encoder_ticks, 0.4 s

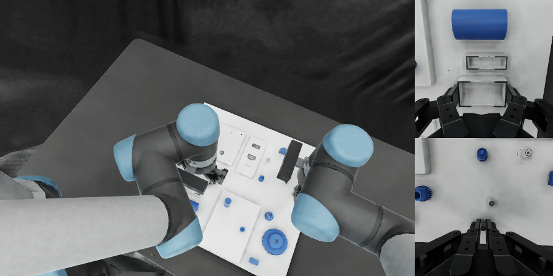R joints -183 -78 129 -140 -90 -94, 435 -137 38, -2 0 -100, 100 2 -2, 8. L joints -221 -85 139 -143 -90 138, 364 112 35, -1 1 -100, -1 100 1, 63. Camera 154 -10 766, 39 19 -90, 44 -90 0
-34,1156,3519,455,1026,981,8,-465,1075,3629,419,1025,3621,63

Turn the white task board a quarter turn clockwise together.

-37,1158,3525,441,1026,985,0,-461,1087,3628,409,1025,3632,23
